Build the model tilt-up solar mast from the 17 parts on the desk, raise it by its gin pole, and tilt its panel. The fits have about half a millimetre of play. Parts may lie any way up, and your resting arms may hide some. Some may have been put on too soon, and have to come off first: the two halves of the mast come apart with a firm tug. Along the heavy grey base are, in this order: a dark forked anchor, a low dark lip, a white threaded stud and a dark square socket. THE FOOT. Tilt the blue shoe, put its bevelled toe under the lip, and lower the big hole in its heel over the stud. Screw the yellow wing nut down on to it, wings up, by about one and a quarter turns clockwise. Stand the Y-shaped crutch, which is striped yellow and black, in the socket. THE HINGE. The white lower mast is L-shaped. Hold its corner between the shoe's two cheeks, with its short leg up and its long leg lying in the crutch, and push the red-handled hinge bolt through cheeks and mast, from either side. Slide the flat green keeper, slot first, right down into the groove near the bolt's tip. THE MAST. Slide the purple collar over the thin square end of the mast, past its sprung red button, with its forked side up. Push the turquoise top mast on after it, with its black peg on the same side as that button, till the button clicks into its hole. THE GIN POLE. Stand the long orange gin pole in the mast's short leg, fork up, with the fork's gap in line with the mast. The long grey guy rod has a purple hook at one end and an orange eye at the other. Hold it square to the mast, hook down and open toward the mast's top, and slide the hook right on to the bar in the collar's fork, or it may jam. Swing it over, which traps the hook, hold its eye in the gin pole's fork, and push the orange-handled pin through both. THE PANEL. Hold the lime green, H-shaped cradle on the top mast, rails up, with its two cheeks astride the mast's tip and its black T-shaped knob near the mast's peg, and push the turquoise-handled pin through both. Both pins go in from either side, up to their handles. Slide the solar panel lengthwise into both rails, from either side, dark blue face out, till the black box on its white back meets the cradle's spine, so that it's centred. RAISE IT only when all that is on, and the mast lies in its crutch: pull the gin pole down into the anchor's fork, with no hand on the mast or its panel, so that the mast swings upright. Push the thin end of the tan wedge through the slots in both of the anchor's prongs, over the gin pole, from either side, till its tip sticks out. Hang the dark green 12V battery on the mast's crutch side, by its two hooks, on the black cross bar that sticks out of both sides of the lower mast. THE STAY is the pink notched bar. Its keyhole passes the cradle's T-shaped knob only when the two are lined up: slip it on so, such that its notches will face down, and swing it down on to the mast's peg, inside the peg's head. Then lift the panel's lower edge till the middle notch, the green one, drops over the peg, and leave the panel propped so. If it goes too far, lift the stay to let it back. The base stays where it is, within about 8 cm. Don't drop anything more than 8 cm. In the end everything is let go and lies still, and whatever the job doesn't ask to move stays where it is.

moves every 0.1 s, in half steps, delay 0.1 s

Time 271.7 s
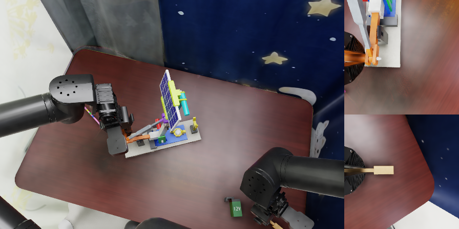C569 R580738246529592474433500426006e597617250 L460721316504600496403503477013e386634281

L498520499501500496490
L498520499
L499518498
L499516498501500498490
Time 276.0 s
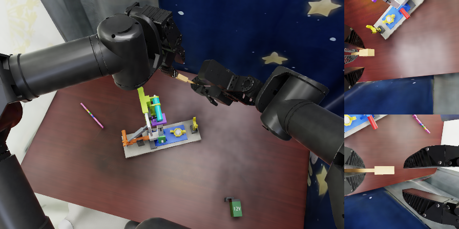C569 R518681343447572546541474587005e573590247 L505666348527596513543477587030e422606292

R487492499 L501498496
R496498499 L501494504
L501494504
L501494504
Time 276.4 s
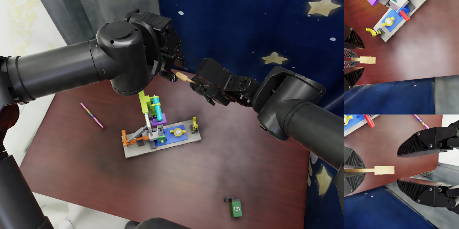C569 R517680344448571547544475586005e575591247 L504667346526596512544477587030e421606291

L501496502
hold
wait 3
L506518505
L511536509502500501500
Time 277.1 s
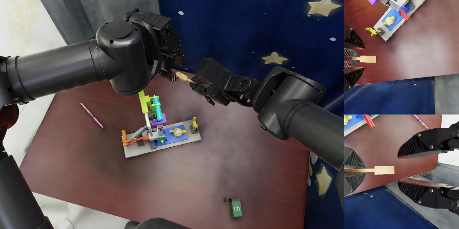C569 R517680344448571547544475586005e575591247 L505667346527595514544475586030e421606291

L514554506
L514558504
L509546502
L504534501
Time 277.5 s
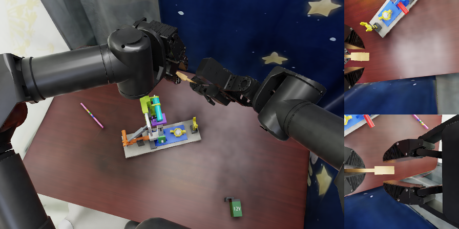C569 R517680344448571547544475586005e575591247 L507676348526595515544474586030e423609293

L504516501500502500470
L502508499500502500470
L500504500500500500479
L500504500500500500487
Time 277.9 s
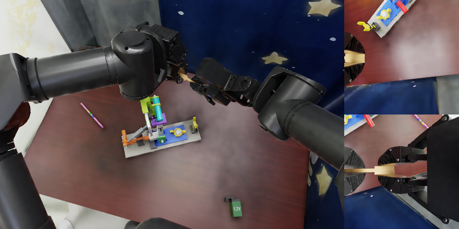C569 R517680344448571548544475586006e575591247 L508678348526595515544475586014e424610294

L500504500500500500487
L500504500500500500487
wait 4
R498498501500500500514
R498498501500500500514
R500498500500500500511
R502500501500500500505
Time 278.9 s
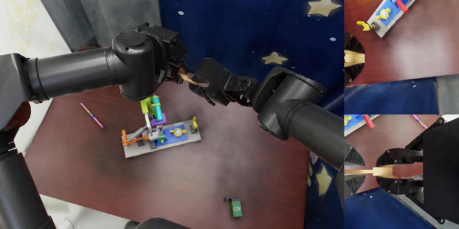C569 R517680344447571547544475586015e575591247 L508679349526595515544474586014e424610294

hold
hold
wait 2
R515488487499500498500 L494490500
R526474476499500496500 L486480502
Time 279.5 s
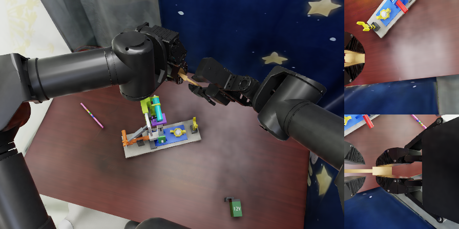C569 R517680343447571547544475587018e576590246 L508679348526595514544475586014e423610294

R542488438489496482540 L484458501500506500490
R553514401479492471540e510462447 L485442498501510502490
R557530386478490469540e517470445 L465414500501520502490
R549538380480488475525 L443398498498532501490
